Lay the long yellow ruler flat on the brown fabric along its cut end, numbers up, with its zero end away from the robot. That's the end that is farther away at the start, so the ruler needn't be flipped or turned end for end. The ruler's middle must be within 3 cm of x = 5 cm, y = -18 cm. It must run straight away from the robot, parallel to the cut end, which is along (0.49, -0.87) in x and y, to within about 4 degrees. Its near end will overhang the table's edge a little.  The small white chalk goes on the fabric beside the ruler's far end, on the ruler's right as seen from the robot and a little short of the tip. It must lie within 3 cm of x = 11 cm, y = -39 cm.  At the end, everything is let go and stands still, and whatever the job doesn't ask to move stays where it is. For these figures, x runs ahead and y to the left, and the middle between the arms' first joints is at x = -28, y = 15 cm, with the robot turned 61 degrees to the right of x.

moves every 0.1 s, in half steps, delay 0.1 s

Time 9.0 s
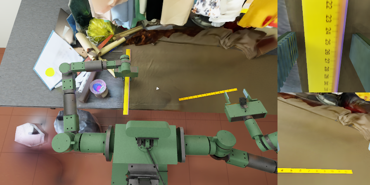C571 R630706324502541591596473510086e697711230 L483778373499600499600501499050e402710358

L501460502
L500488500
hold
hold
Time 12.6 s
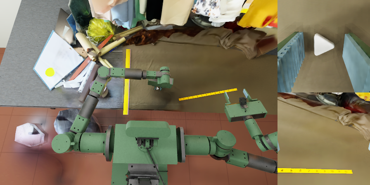C571 R630706324502541591596473510086e697711230 L538779356499600500599501483036e456706351

L500504500
L500500500
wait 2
L500498500
L498496501
hold
L500500500500500500464
L500500500500500500464
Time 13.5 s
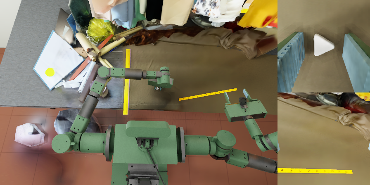C571 R630706324502541591596473510086e697711230 L538780356499600500599501483028e456706351

L499500498500500500480
L500500500500500500484
L500500500500500500484
L500500500500500500484
L500488500
L500478500
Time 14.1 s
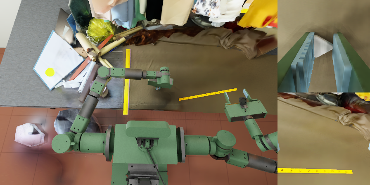C571 R630706324502541591596473510086e697711230 L538779356499600500599501483017e456705351

L500468500
L500462500
L500476500
L500494500
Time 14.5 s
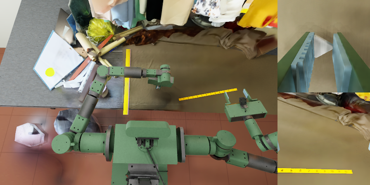C571 R630706324502541591596473510086e697711230 L538773356499600500599501483017e456702351

hold
hold
L498500511e498500501
L492500543501500497490e491502503
L481502585e482506508
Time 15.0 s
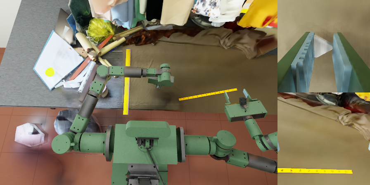C571 R630706324502541591596473510086e697711230 L538773358499600500598501482017e455702351

L466506622503498497490e474510511
L446508645507498496490e465512514
L426510661507498496490e459512516
L407510665508498497490e458514514
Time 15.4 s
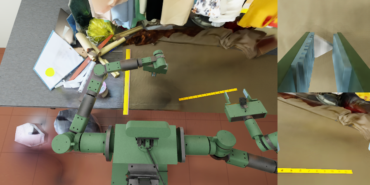C571 R630706324502541591596473510086e697711230 L529774384502600503598498482017e450704353

L393510657508498499490e460514514
L388512640508498499490e462514511
L394510615507498502490e467512509
L412508583505498502490e477508506
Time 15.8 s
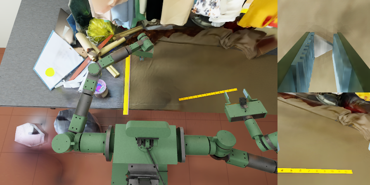C571 R630706324502541591596473510086e697711230 L507776416503600509598499482017e442706356

L446504546e484506503
L479502518e494502502
L495502504
hold
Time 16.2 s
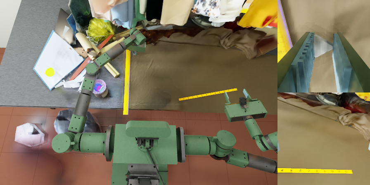C571 R630706324502541591596473510086e697711230 L497776425502599511599500483017e439707357

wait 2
L500506500
L500510500
L500512500
L500510500
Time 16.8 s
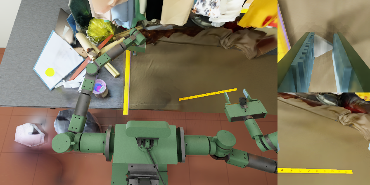C571 R630706324502541591596473510086e697711230 L497778425502599511599500483017e439708357

L500506500501500502514
L500502500501500502514
L500500500500500500508
hold
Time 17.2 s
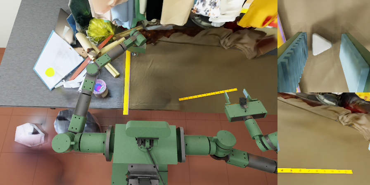C571 R630706324502541591596473510086e697711230 L497779425502599511598500483031e439708357

hold
hold
L499482498500500500509
L501464497500500500509
L500442494500500500539
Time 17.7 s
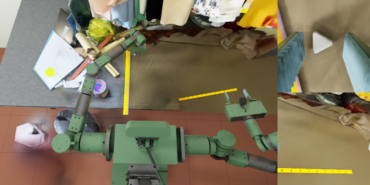C571 R630706324502541591596473510086e697711230 L497777425501599511598501483038e439707357

L501430489500500500536
L501424485502500499531
L500424481502500499512
L498436482
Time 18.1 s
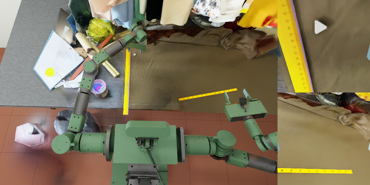C571 R630706324502541591596473510086e697711230 L497763422501599511598501483084e437700356

L499448484
L499474492
L500492500
hold
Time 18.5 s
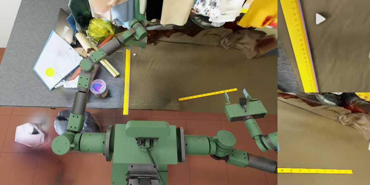C571 R630706324502541591596473510086e697711230 L497754420502599512598500483086e435694356

hold
hold
hold
hold
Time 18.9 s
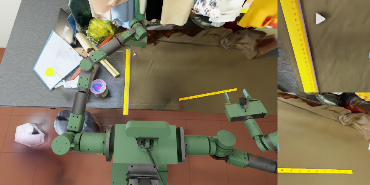C571 R630706324502541591596473510086e697711230 L497754420502599512598500483086e435694356

hold
hold
hold
hold
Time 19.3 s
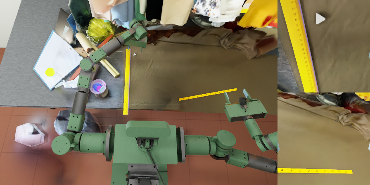C571 R630706324502541591596473510086e697711230 L497754420502599512598500483086e435694356

hold
hold
hold
hold
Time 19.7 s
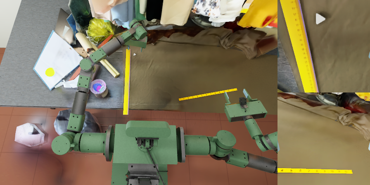C571 R630706324502541591596473510086e697711230 L497754420502599512598500483086e435694356

done
